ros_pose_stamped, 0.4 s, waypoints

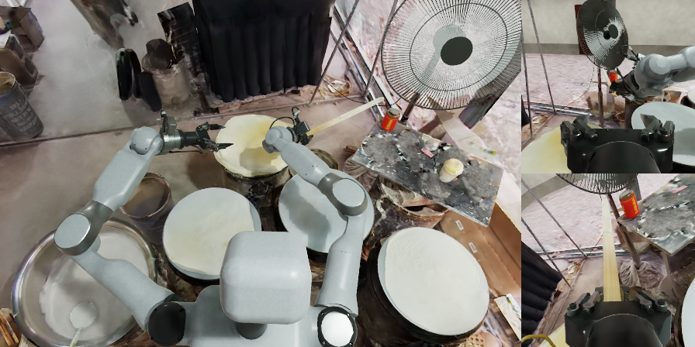R 806 -208 943, 63 -49 -60, -77 -50 -41, 26. L 649 126 1095, 40 -85 -34, -90 -43 0, 87. Camera -127 -36 2014, 55 3 -83, 4 -100 -1
right_pose: {position: {x: 0.8062, y: -0.2084, z: 0.9429}, orientation: {x: 0.740, y: -0.501, z: 0.448, w: 0.029}}
right_gripper: {position: 0.0258}
left_pose: {position: {x: 0.6495, y: 0.1264, z: 1.0953}, orientation: {x: 0.691, y: -0.439, z: 0.485, w: 0.306}}
left_gripper: {position: 0.0869}

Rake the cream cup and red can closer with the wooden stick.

right_pose: {position: {x: 0.8174, y: -0.2284, z: 0.9067}, orientation: {x: 0.736, y: -0.513, z: 0.442, w: 0.033}}
right_gripper: {position: 0.0000}
left_pose: {position: {x: 0.6496, y: 0.1265, z: 1.0953}, orientation: {x: 0.691, y: -0.439, z: 0.485, w: 0.306}}
left_gripper: {position: 0.0878}
